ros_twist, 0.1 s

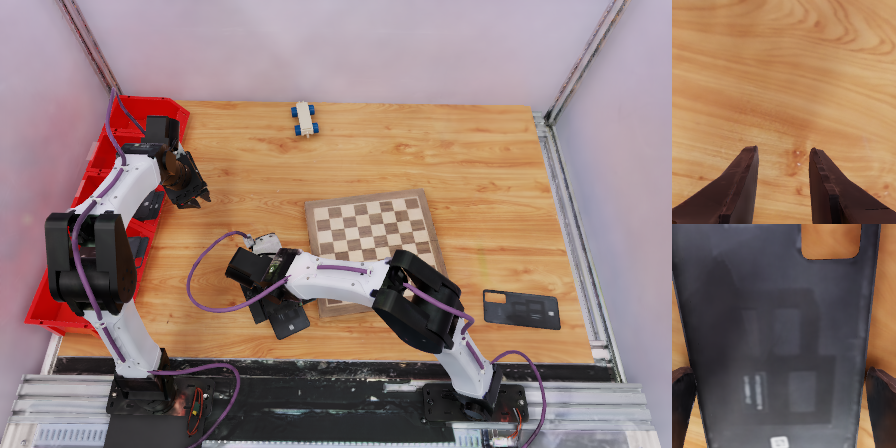R 188 82 17, 32 13 -94, 42 -91 1, 79. L 410 275 86, 41 -6 -91, 44 -86 26, 23. Camera -157 -26 992, 49 0 -87, 2 -100 1

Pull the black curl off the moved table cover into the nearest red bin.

right_twist: {linear: {x: -0.019, y: -0.016, z: -0.011}, angular: {x: 0.24, y: -0.60, z: 0.08}}
right_gripper: {position: 0.079}
left_twist: {linear: {x: -0.076, y: -0.066, z: -0.015}, angular: {x: 0.13, y: -0.15, z: -0.71}}
left_gripper: {position: 0.023}
